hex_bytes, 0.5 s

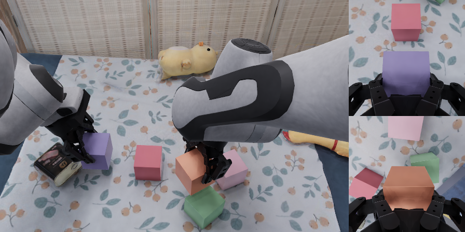R 61 650 399, -22 97 -13, 51 0 -86, 65. L -208 706 488, 43 90 -3, -5 0 -100, 64. Camera 804, 1 76 65, 100 -1 0

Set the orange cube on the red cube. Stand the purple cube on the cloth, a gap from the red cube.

6454C783689B801A56B557A27FF8BB800800800B57
